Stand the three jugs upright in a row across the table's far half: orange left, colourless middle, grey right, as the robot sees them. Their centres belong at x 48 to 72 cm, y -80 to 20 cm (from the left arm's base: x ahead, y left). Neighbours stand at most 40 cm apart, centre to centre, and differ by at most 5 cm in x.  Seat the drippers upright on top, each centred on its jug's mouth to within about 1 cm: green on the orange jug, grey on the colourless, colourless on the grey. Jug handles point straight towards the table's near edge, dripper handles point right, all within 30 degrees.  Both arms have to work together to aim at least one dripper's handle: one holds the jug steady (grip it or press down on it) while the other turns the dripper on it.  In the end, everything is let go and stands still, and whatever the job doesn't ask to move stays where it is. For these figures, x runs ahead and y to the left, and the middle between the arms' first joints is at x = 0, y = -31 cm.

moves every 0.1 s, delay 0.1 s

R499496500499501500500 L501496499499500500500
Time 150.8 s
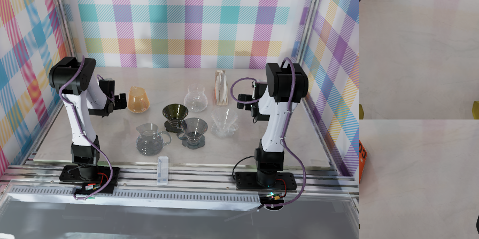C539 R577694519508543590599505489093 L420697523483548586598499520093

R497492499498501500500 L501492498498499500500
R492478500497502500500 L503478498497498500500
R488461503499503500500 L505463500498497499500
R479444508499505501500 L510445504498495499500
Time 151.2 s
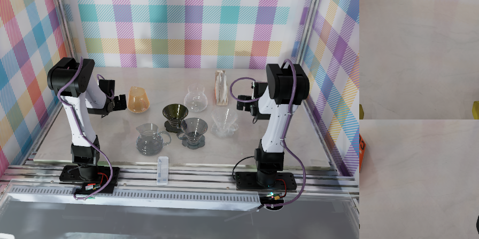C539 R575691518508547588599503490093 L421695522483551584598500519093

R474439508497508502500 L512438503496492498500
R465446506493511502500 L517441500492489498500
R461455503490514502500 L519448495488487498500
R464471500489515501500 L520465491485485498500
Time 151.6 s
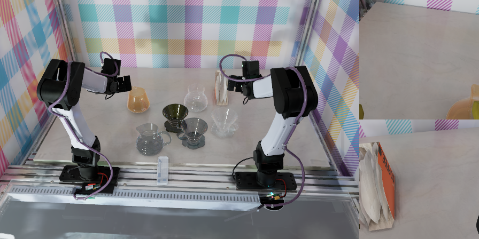C539 R563672523508545589599505488093 L428675526483551584597496522093

R471483499489516501500 L517478489484484499500
R475495499488517500500 L516490489484483499500
R487499497491514499500 L506501489486486501500
R483496499493513499500 L509503491488486501500
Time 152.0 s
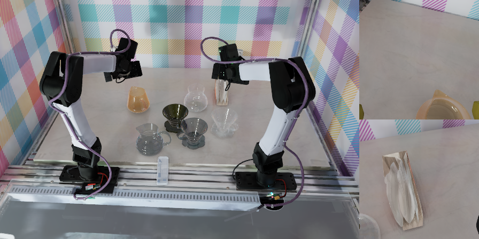C539 R548665526516554583597505478093 L440665527478562575595495532093

R479494500494513500500 L514503494489485500500
R469491505495511500500 L524500499490486499500
R477493502496510500500 L517499497492488500500
R484496499496510499500 L508506495494489501500
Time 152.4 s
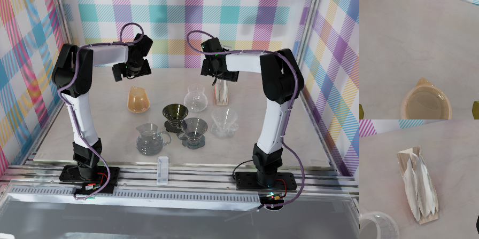C539 R539664528520558579596504472093 L447666528475569567592495540093

R488498499497509499500 L502511495495490502500
R486497500497508499500 L503513497496491502500
R487497499498507499500 L505510499497493502500
R490496499498506498500 L504504500499494502500
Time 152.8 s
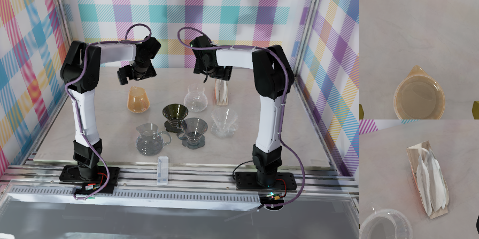C539 R532664529524562575594504466093 L451672527471575560589497546093

R496497498499505498500 L501498501500495502500
R496497499499505498500 L499498501500496503500
R496497499500504498500 L498500501500497504500
R493496501500504498500 L499502501500497504500
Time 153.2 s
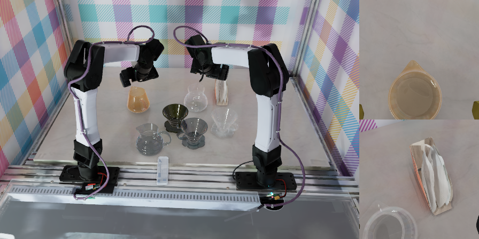C539 R530664529526563573593504464093 L452674527471575559587496548093

R492496500500503498500 L499503501500497504500
R492496501500503498500 L500504501500497504500
R496496499500503498500 L499501501500498504500
R499496499500503498500 L498498501501498504500
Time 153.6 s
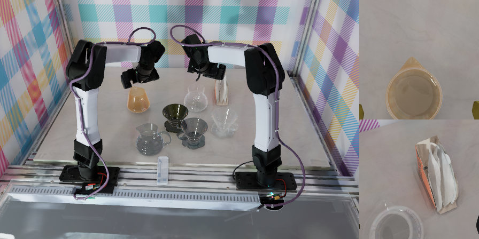C539 R527664530526563573593504463093 L453676527470576557587497549093

R501496498501503497500 L497496501501498504500
R500495499501503497500 L497496501501498504500
R500495499501502497500 L497496501501498504500
R500495499501502498500 L497496501501498504500
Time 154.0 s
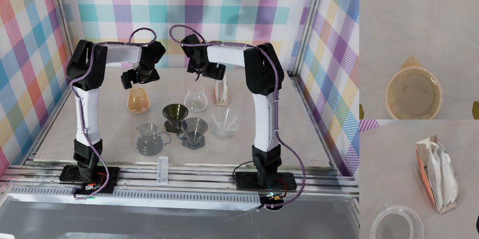C539 R527664530527563572593504462093 L453676527470576557587497549093

R500496498 L498496501501498503500
R501498499 L498496500
L498498499
L498499499
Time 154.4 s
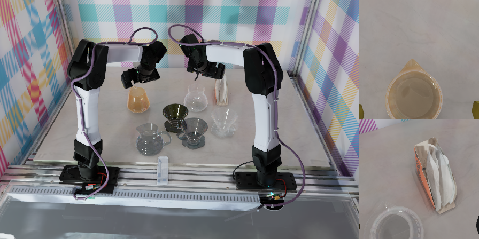C539 R527663529529562573592503461093 L453675528467574558586498551093

hold
hold
hold
hold
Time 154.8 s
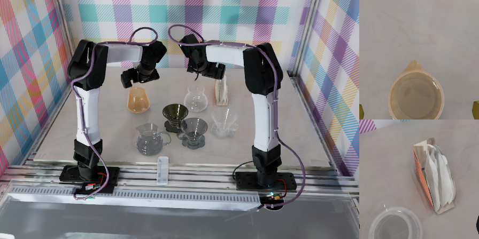C539 R528663529529562572592502461093 L452675527467574558586499551093

L499505503
L498509506501499499500
L494520509
L492529512501497499500
L491537513
L490542513
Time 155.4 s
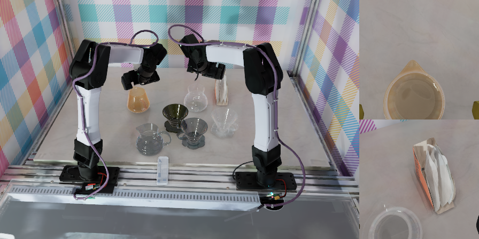C539 R528663529529562572592502461093 L452681529465575557585500552093

L492537510
L495529509
L498521508502501498500
L498517507
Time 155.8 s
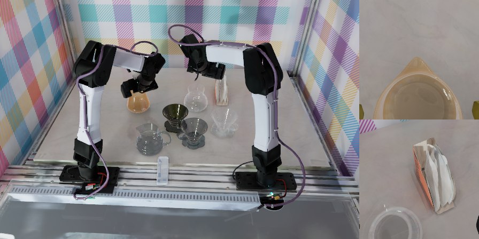C539 R528663529529562572592502461093 L450690531464575556584500554093

L497514505
L496512502
L496510501
L497509501
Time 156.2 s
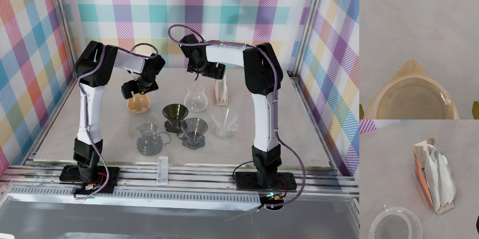C539 R528663529529562573592502461093 L450691532465574557584499554093

L496510500
L497508500
L500505500499501499460
L502502501499501499460
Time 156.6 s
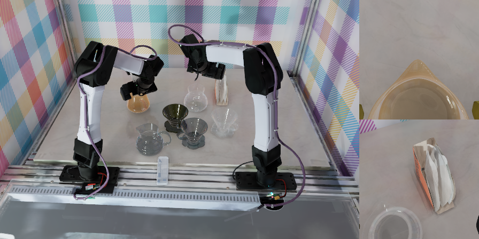C539 R528663529529562572592502461093 L448693532464574557584499554080

L502501500500501499466
L502501500500500499465
L502501500500500499465
hold
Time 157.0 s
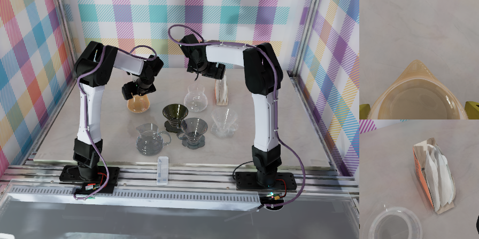C539 R528663529529562573592502461093 L449693532465574557585500553080

hold
L501495499499501500490
L501489499
R496503500499501500500 L502475502499504500490
R492506500 L503462505499507500490
R483513500497503500500 L506457517500514500490
R478520498495505500500 L506453529503519500490
R475523497495507499500 L507458538504523500490
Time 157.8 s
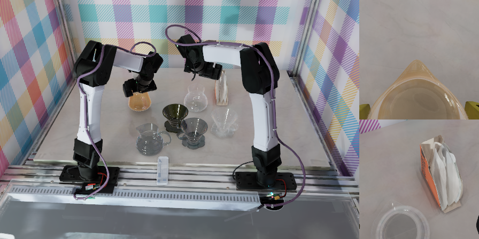C539 R521666531528564572592504461093 L450691535472578556590501544080

R478524495494508498500 L509463543506526500490
R487519494495508498500 L514466548508528500490
R494514494496507497500 L517472550508529500490
R503508494497506497500 L518481549508527500490
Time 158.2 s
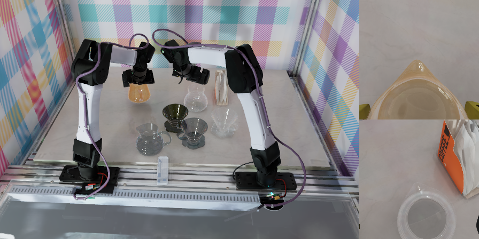C539 R512672531529567568590504457093 L451687545486579560598501522080

R507504494498504496500 L517485546508525499490
R509503494499503496500 L514482535509518499490
R509502495499503496500 L512484528510513498490
R509503495499503495500 L511484524510509498490
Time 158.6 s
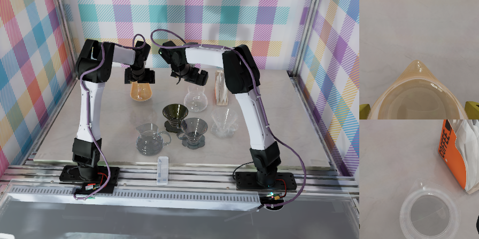C539 R511673531530568567590505456093 L452692552497580560600501503080

R509503494499503495500 L510487523510507497490
R507503495499502496500 L507487520509505498490
R505503497499501497500 L504488517509503498490
R503503498 L503490514508502498490
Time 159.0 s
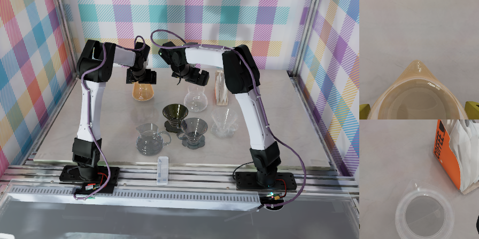C539 R513672530533567567589502454093 L454693555502578562600500498080

R502503498 L503493512507501499490
R501503499 L502496510506501499490
R501503499 L501498508505501499490
R500503499 L500501506504501500490
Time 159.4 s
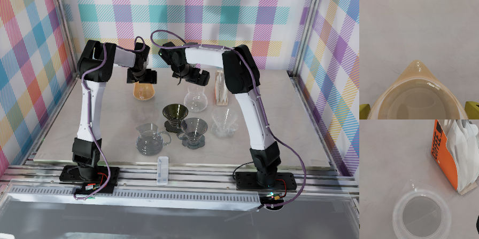C539 R513672530534566567589502454093 L455693556503576564600499497080

R500503499 L500503505
R500502499 L499503504
L499502503
L499502502
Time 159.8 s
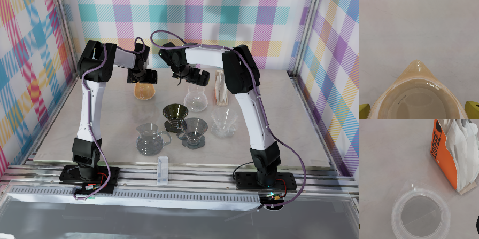C539 R513673530534567566589501454093 L455693557503575566600499496080

L499503501
L499502501
L498502501
L499502501
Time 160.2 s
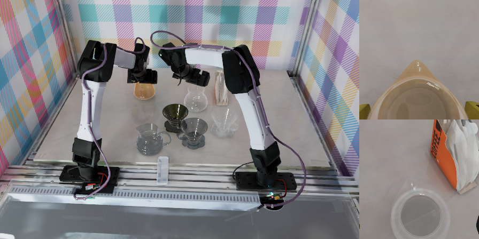C539 R513673530534567566589501454093 L455693557504574567600499496080

L499502501
L499502500
L499502500
L498502499
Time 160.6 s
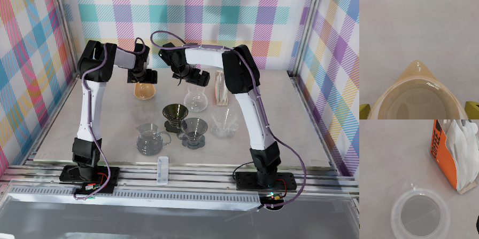C539 R513673530534567566589501454093 L455693558504574567600499496080

L499502499
L499502499
L499502499
L499502499
L499502499
L499502499
L499502499
L499502499
L499502499
L499502499
L499502499
L499502499
L499502499
L499502499
R501505505 L499502499499500500514
R503510509500498500500 L499502499499500500514
R506520514500497500500 L499502499499500500512
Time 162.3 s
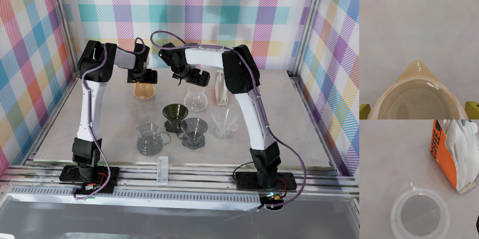C539 R514674530534567566589500454093 L454695558503575566600499496092

R509525520501497501500 L501495500
R508527523502497503500 L503482500
R507527525503498504500 L503475498
R503526522503498503500 L503462495502500499500
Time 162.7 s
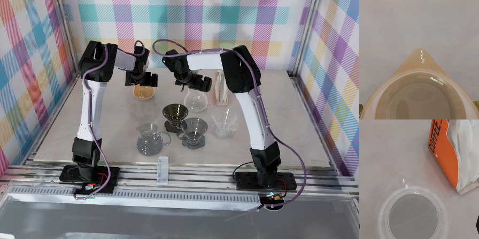C539 R517684532534568565590497456093 L454698557502577564600500496092

R499526519503498503500 L503447493
R498520516503499503500 L504430493504500499500
R499514515503499503500 L505416497507500497500
R500506514503500503500 L504427501508500497500
